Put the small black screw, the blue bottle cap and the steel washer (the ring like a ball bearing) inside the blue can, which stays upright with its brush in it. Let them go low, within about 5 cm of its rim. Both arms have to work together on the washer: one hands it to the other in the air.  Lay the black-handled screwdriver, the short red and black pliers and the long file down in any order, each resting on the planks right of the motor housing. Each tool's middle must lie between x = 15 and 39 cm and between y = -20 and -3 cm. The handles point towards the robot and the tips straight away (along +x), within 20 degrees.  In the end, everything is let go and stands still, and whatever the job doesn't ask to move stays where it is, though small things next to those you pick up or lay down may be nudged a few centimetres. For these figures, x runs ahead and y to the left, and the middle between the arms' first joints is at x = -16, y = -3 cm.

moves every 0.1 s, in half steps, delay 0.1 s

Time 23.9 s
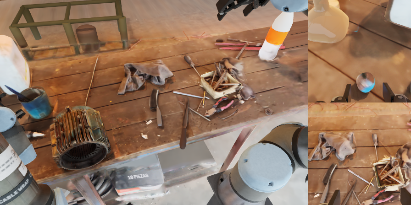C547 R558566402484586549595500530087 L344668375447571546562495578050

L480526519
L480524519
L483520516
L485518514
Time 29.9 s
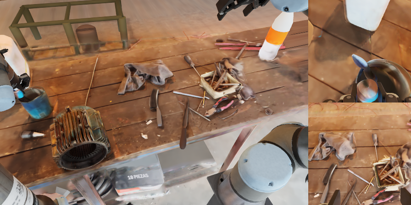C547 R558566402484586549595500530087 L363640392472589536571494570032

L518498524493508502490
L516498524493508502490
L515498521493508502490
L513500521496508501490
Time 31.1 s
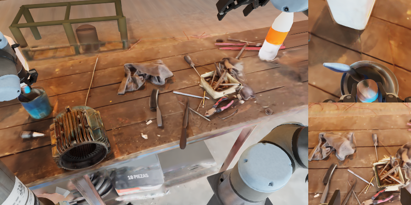C547 R558566402484586549595500530087 L367640398474591533576498565032

L505502512
L505500510498504499490
L505500510
L505500510498504501490
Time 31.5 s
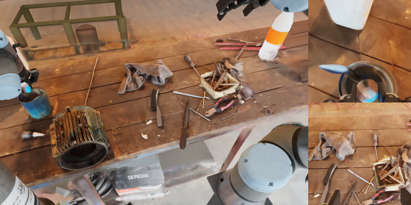C547 R558566402484586549595500530087 L367640399475591533577499564032

L505502510
L505502510498504501490
L505502510
L505502510498506499490
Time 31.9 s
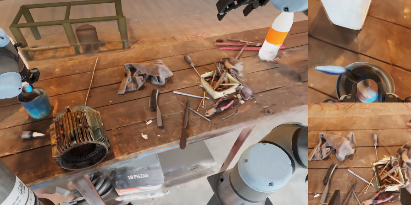C547 R558566402484586549595500530087 L368640400475591532578500563032

L505502510
L505500510
L504500507
L502500507
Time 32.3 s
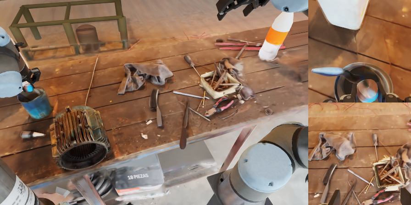C547 R558566402484586549595500530087 L368640400475592532579500561032

L503500505
L501500504
L501500504
hold
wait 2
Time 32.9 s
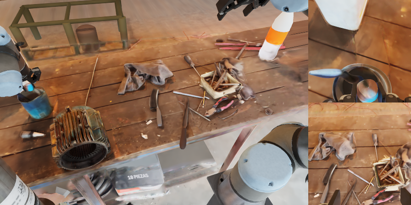C547 R558566402484586549595500530087 L369640401476592532579500561032

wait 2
L501506498
L501510498
L501518498
L501524498
L501520498499500502518
L501514498499500502518
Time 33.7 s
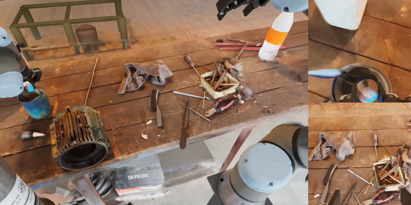C547 R558566402484586549595500530087 L369642401476591532579500561032

L501510498499500502518
L501506498500500500518
L501504498500500500513
hold
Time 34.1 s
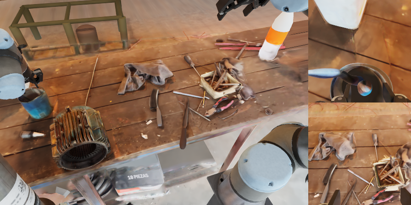C547 R558566402484586549595500530087 L369643401475591532579500561049

L499494498500500500493
L498484499500500500493
L498476499500500500493
L498466499
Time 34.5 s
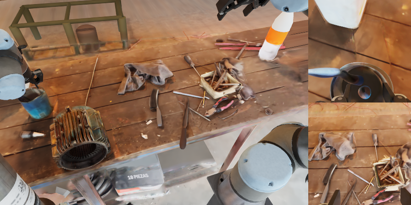C547 R558566402484586549595500530087 L369642401475592532579500561042

L498460501
L498458501
L498456501
L498456501
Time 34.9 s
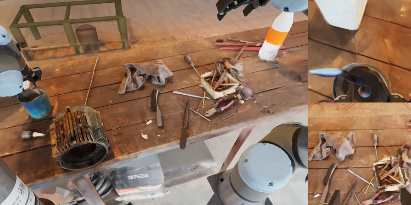C547 R558566402484586549595500530087 L369638401475592532579500561042

L498464501
L498474501
L498482501
L497488503
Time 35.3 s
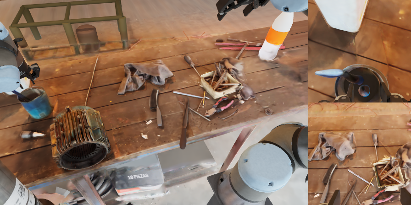C547 R558566402484586549595500530087 L369635401475592532579500561042

L497490503
L498492501
L498494501
L499496502
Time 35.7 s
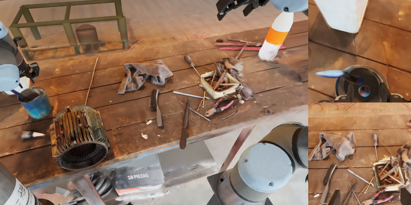C547 R558566402484586549595500530087 L369634401475591532579500561042

hold
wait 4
L499504496498502499500
L498512485492510500500
L497522470484520499500
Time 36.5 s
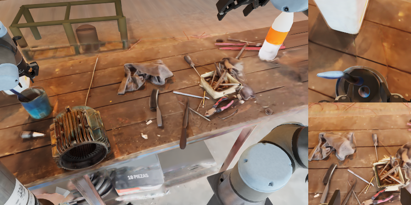C547 R558566402484586549595500530087 L369634401475591532580500560042

L494534450473532498500
L496546430465544498500
L497554413460556494500
L500558402457564491500
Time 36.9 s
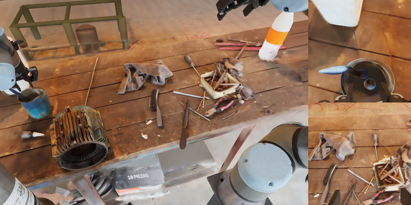C547 R558566402484586549595500530087 L368638395480595525587506548042

L503558392456570487500
L508554392457570485500
L512548393460568482500
L513540402466562481500
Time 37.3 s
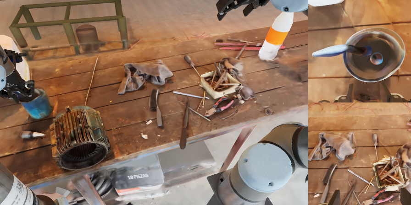C547 R558566402484586549595500530087 L369645381491599509598507517042

L513532416472552481500
L511524436480540483500
L508516459486526490500
L506510475494516494500
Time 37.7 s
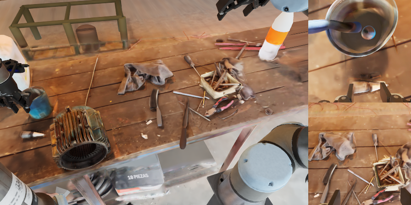C547 R558566402484586549595500530087 L370648374498600501600502499042

L502506486497508497500
L502504492
L502502494
L501502496
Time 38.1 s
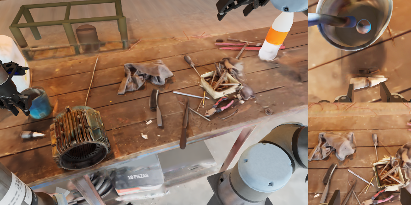C547 R558566402484586549595500530087 L370649372500600500600500496042

hold
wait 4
L500510500
L500522500
L498532499
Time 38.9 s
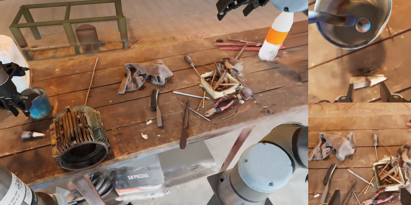C547 R558566402484586549595500530087 L370649372500600500600500496042

L498542499
L498546499
L498548501
L498550501
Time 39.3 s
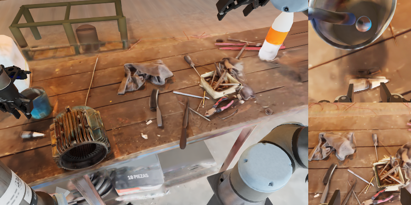C547 R558566402484586549595500530087 L370655372500600500600500496042

L499550502
L500550500
L500550500
L500548500
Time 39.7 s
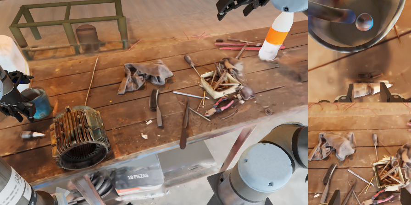C547 R558566402484586549595500530087 L370660372500600500600500496042

L498548499
L498548499
L498550499
L500550500
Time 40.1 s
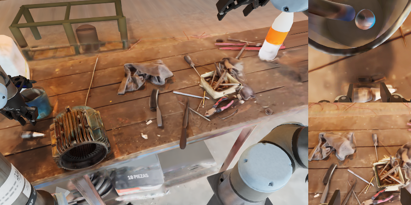C547 R558566402484586549595500530087 L370666371500600500600500496042

L499550502
L499546502
L499542502
L500536500
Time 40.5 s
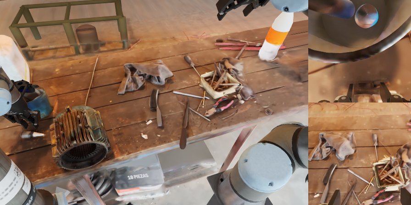C547 R558566402484586549595500530087 L370672372500600500600500496042

L500532500
L500526500
L500520500
L500514500
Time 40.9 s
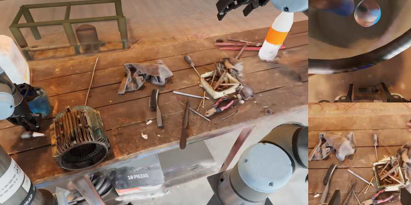C547 R558566402484586549595500530087 L370675372500600500600500496042

L500510500
L500506500
hold
L500502500500502500460
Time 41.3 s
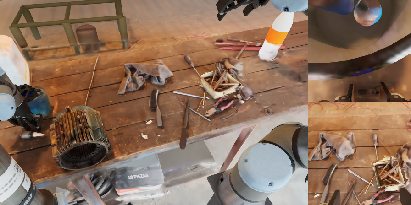C547 R558566402484586549595500530087 L370676371500600500600500496042

L500500500500502500460
L500500500500502500460
hold
L503494497498500499473
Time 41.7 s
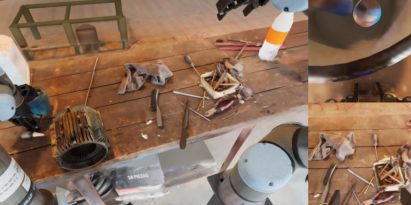C547 R558566402484586549595500530087 L370675372500600500600500495024

L503490497498500499476
L502490499500500500476
L502490501500500500476
L499486502
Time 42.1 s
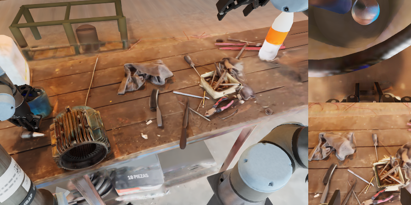C547 R558566402484586549595500530087 L370675371500600500600500495024

L499484502
L499476502
L499470502
L499462502
